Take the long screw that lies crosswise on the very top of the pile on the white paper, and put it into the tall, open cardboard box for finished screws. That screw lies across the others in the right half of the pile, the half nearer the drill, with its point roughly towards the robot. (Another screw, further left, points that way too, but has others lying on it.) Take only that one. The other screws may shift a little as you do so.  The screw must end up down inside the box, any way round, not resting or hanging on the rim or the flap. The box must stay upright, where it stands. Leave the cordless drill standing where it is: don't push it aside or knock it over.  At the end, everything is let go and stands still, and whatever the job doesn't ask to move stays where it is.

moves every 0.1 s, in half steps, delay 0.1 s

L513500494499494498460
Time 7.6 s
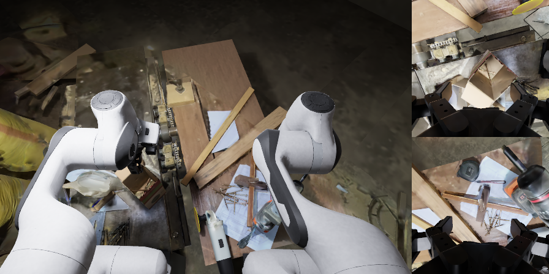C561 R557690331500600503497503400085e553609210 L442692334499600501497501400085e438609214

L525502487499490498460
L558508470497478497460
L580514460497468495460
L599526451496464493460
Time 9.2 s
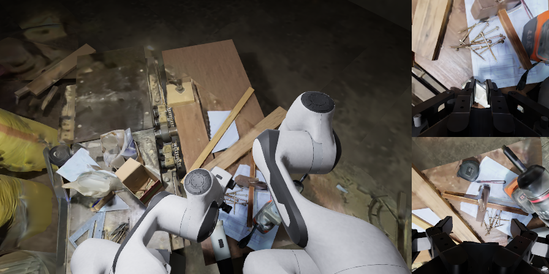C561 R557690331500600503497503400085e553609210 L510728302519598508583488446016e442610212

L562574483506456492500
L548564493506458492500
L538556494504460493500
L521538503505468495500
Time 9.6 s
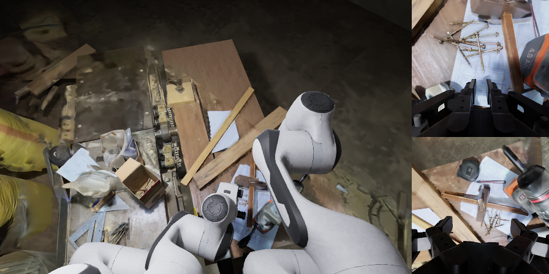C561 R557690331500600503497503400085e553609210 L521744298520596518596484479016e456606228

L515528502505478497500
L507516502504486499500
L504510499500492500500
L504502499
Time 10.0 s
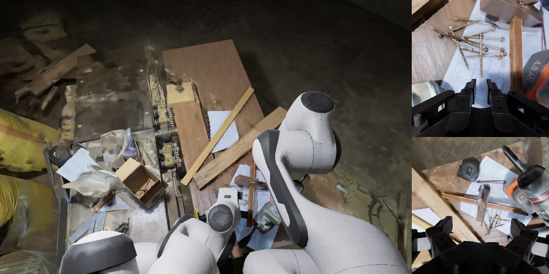C561 R557690331500600503497503400085e553609210 L523747299519595523598483489016e462605236

L502502499
hold
hold
hold
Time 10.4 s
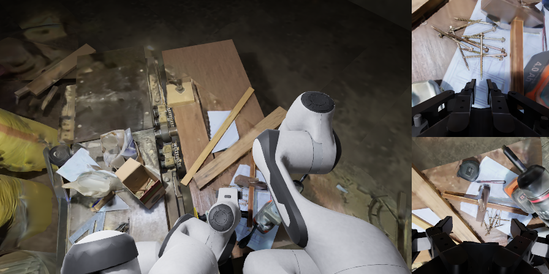C561 R557690331500600503497503400085e553609210 L523748299519596523598483490016e462605236

hold
hold
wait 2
L502504499502500499500
L502508499
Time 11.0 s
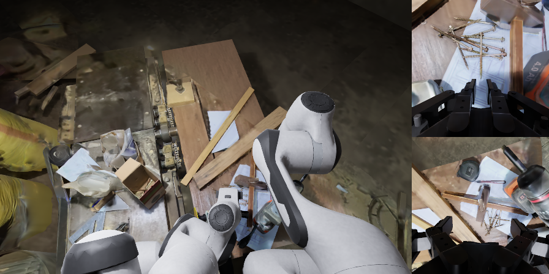C561 R557690331500600503497503400085e553609210 L523748299519595523598483490016e463605238

L502516501504500499500
L501520504
L502522506504500499500
L501522504
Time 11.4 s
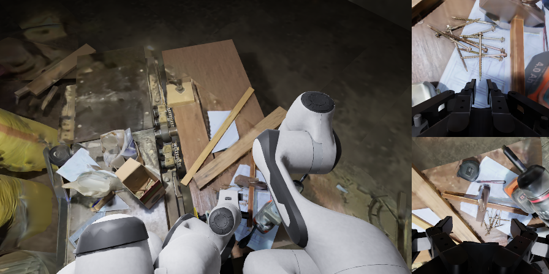C561 R557690331500600503497503400085e553609210 L524751300520595525598482489016e467606244

L503524503504500501500
L503526503504500499500
L503532505
L502538508502498501500
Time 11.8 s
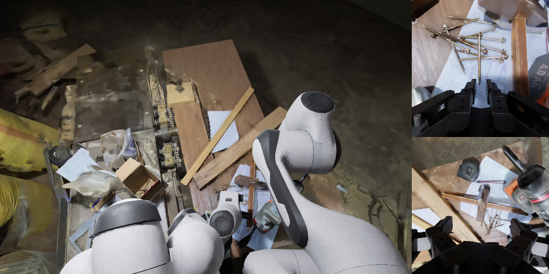C561 R557690331500600503497503400085e553609210 L525755300520594527598482489016e471607250

L504534507
L505528503
L502518499
L497510505502500499500
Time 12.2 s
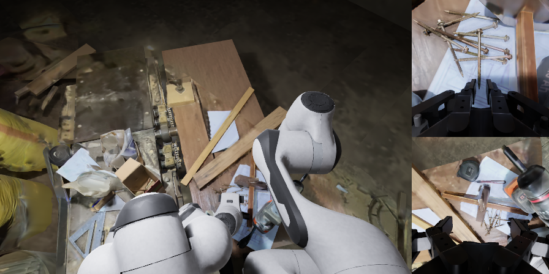C561 R557690331500600503497503400085e553609210 L526761301520594528598482489016e478611253

L499506502
L498506499
L494506500501500502484
L496502501501500502484
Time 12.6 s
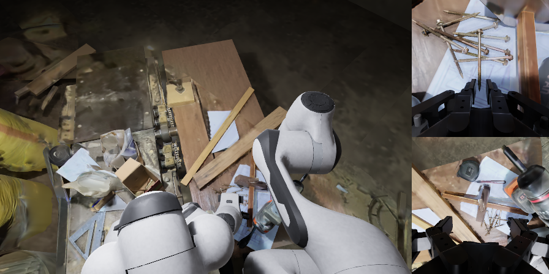C561 R557690331500600503497503400085e553609210 L526762302521594529598482489014e480611254

L496502501501500502488
L496502501501500502495
L498502501500500500495
L498502501500500500495
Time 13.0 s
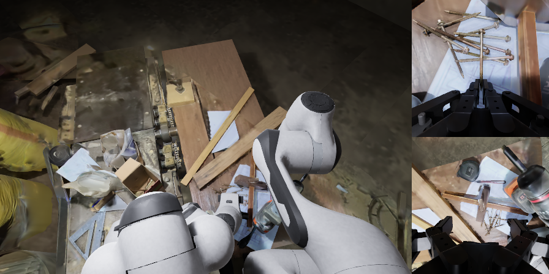C561 R557690331500600503497503400085e553609210 L526762302520594529598482489005e480612254

Le501500489
Le501500489
hold
hold
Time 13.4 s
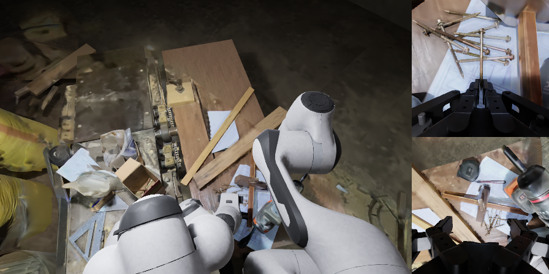C561 R557690331500600503497503400085e553609210 L526762302520594529598482489005e480612253

hold
hold
hold
hold
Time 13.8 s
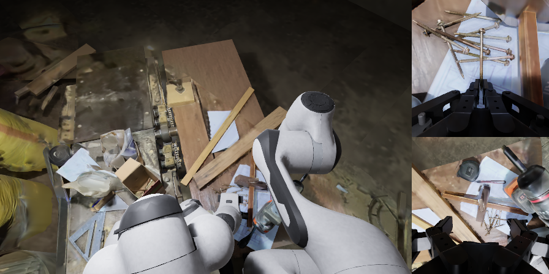C561 R557690331500600503497503400085e553609210 L526762302520594529598482489005e480612253

hold
hold
hold
L500494500
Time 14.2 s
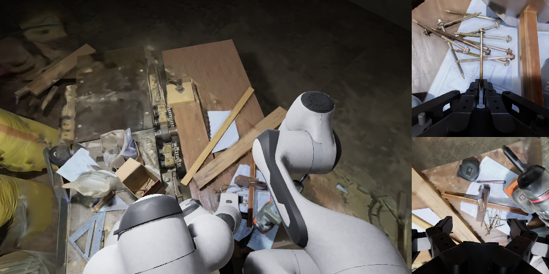C561 R557690331500600503497503400085e553609210 L526762302520594529598482489005e480611253

L500488500498500501495
L499470498492500502495
L500456500490500503495
L499456498490500503495
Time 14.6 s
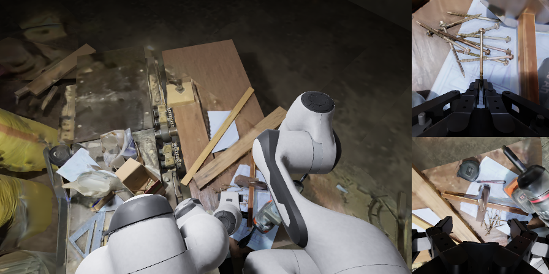C561 R557690331500600503497503400085e553609210 L525757302519595525598483490005e474609251

L499470498494500502495
L499478502497500503495
L499476504496500501495
L499472502494500502495
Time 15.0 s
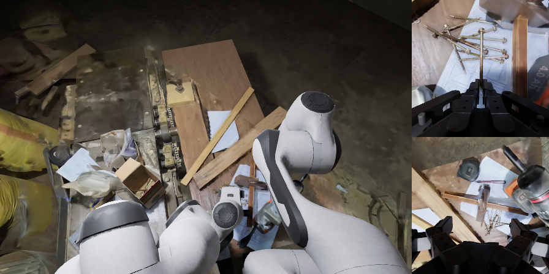C561 R557690331500600503497503400085e553609210 L525752301517596521598484491005e466605248

L498472501494500502495
L495458503490500503495
L491444506486500504495
L481422505480500503495e450510385
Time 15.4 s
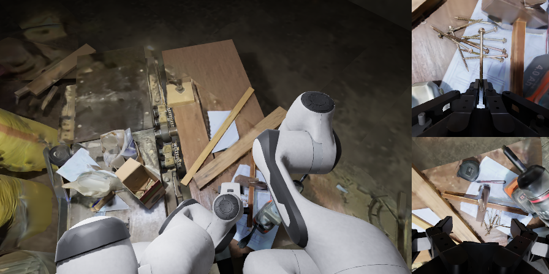C561 R557690331500600503497503400085e553609210 L523747301515598515599486493005e460604239

L473408507476500504495
L453408509474498505495
L442410514472498505495
L424412518472498505495
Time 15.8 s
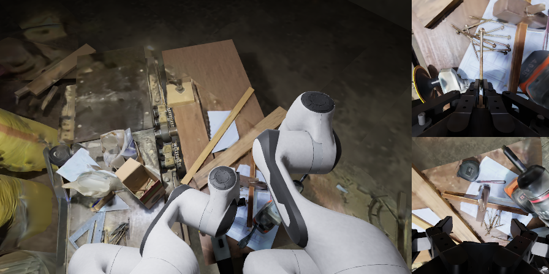C561 R557690331500600503497503400085e553609210 L514727302511599495599489497005e451608219

L414414519472498505495
L400424523474498505495
L395432524476498504495
L389446526478498504495
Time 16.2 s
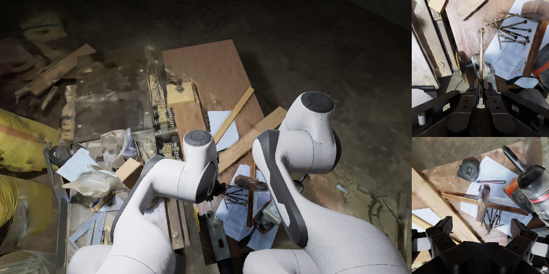C561 R557690331500600503497503400085e553609210 L496713306507597478600493501005e449609216

L386452524480498501495
L383460527482498501495
L383466527482500503495
L381476528484500502495
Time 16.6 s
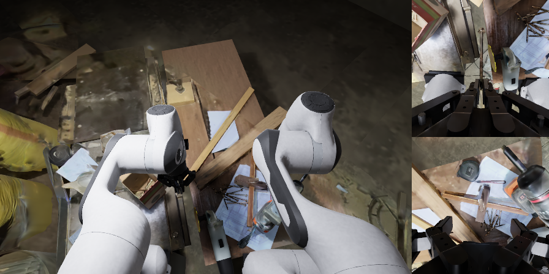C561 R557690331500600503497503400085e553609210 L471704310506593464600496505005e450607221

L381480528486498502495
L379488528487498499495
L384492529488500501495
L411500524490500501495
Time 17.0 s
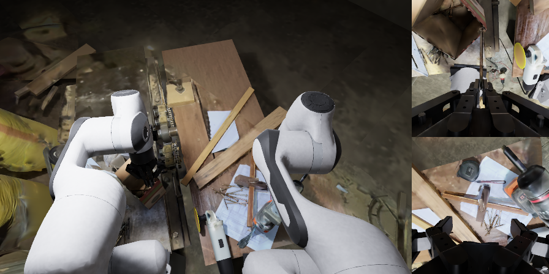C561 R557690331500600503497503400085e553609210 L442701315505588453600498507005e449603233

L439502519
L472498510
L483498507500500500495
L495498505
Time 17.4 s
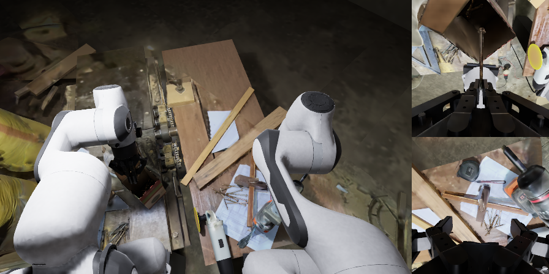C561 R557690331500600503497503400085e553609210 L434701317505587450600498507005e447601240

L498500507
L500498506
L501498504
L501498504
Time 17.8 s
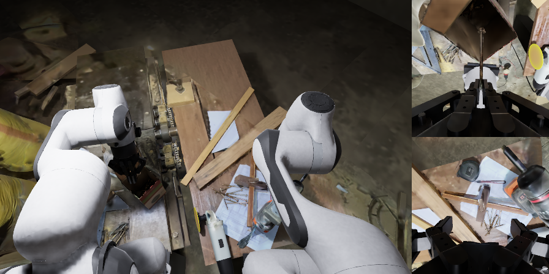C561 R557690331500600503497503400085e553609210 L433701318505586450600498507005e446601242

L501498504
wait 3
L500510500496502499495
L498520501489502499495
L496552501483500498495
L495572503483500498495
L498588501487500499495
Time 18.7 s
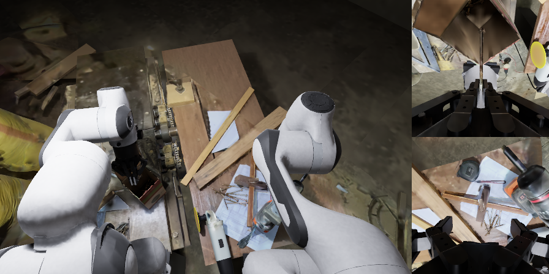C561 R557690331500600503497503400085e553609210 L433708318506582443600497507005e444601249

L499588496490500501495
L498582494
L497578497
L499560496499502502495
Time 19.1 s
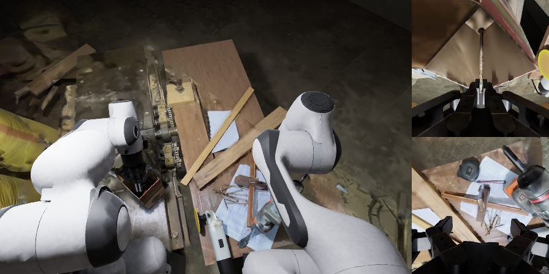C561 R557690331500600503497503400085e553609210 L433728317507578438600497507005e439602264

L498546494
L499532498
L499526498
L499516498
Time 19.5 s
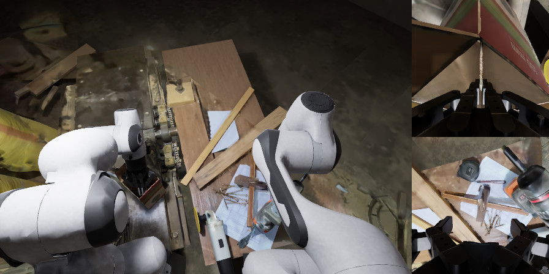C561 R557690331500600503497503400085e553609210 L433735316506577437600498506005e437603269

L498510501
L498504501
hold
hold
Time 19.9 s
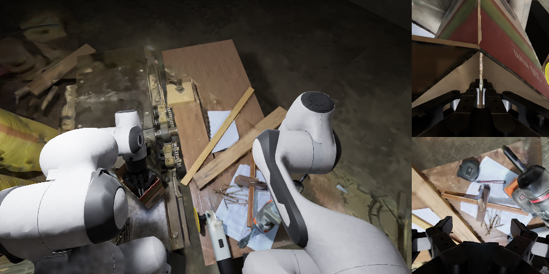C561 R557690331500600503497503400085e553609210 L433737316506577437600498506005e437603270

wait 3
L500500500500500500514
L500500500500500500505
hold
L500498500500500500495
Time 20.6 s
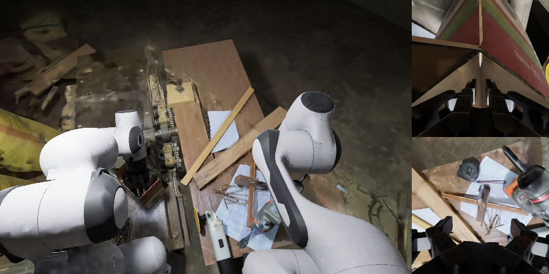C561 R557690331500600503497503400085e553609210 L433737316506577437600498506010e437603270

L500492500
L501486502
L501460504
L500438506502500499500
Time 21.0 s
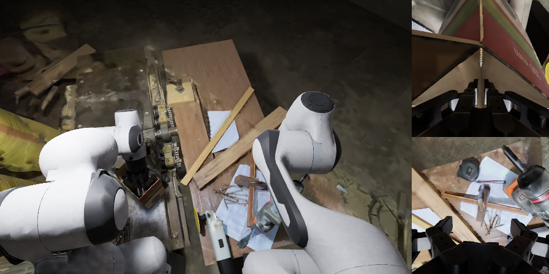C561 R557690331500600503497503400085e553609210 L433735316505577437600498506010e438603268

L502410506510500499500
L502400501516498500500
L502404493525498501540
L500414492533498501540
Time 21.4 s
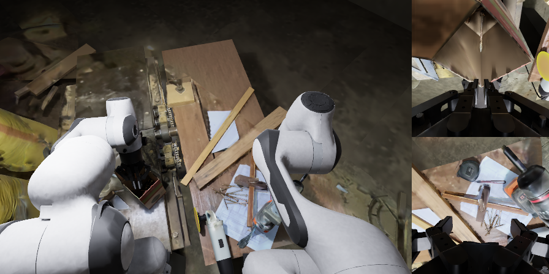C561 R557690331500600503497503400085e553609210 L432714318504585447600499507014e445602248

L501436489540500502540
L502448491544500503540
L502468493542500503540
L503476495540500502540
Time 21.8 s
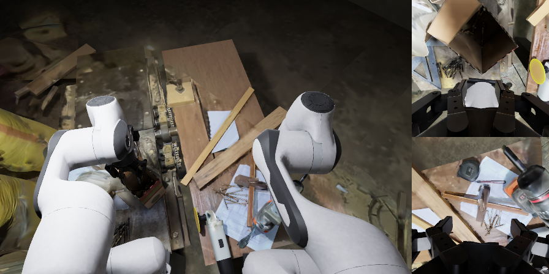C561 R557690331500600503497503400085e553609210 L432703318502596471600500507047e452606224

L501490496527500501533
L503496497516500500524
L502500501506500498514
L502500501504500499505
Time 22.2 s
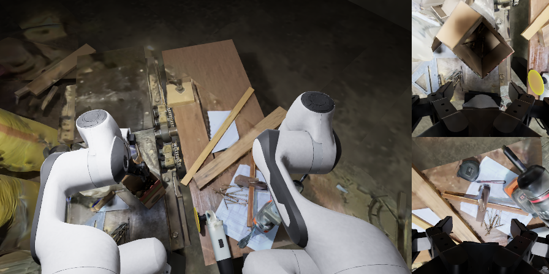C561 R557690331500600503497503400085e553609210 L432700317501599489600500508083e456614209

hold
hold
hold
hold
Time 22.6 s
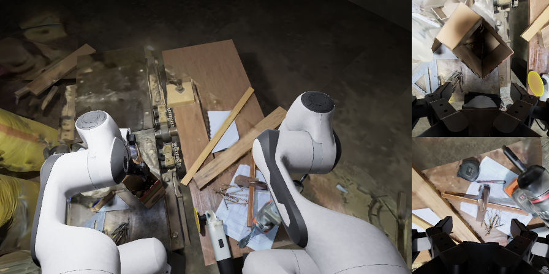C561 R557690331500600503497503400085e553609210 L432700317501599490600500508085e456614208

hold
hold
hold
hold
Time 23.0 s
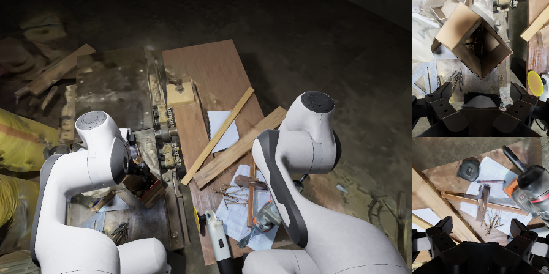C561 R557690331500600503497503400085e553609210 L433700317501599490600500508085e456614208

hold
hold
hold
hold
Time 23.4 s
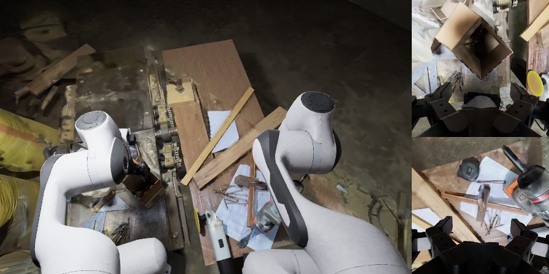C561 R557690331500600503497503400085e553609210 L433700317501599490600500508085e456615208

hold
hold
hold
hold
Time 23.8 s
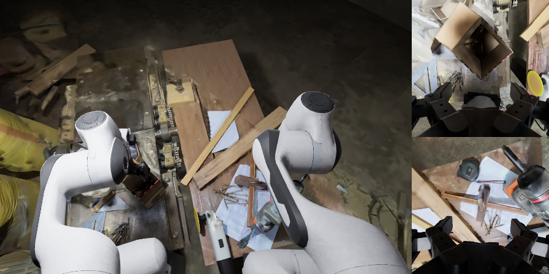C561 R557690331500600503497503400085e553609210 L433700317501599490600500508085e456615208

done
